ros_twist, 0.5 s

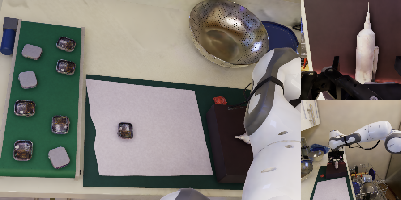R 489 -568 96, 0 1 -100, 100 -10 0, 87. Camera 145 -9 859, 49 -30 -82, -16 -96 25

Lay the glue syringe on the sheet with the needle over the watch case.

twist: {linear: {x: -0.001, y: 0.000, z: -0.033}, angular: {x: 0.01, y: 0.00, z: -0.01}}
gripper: {position: 0.024}
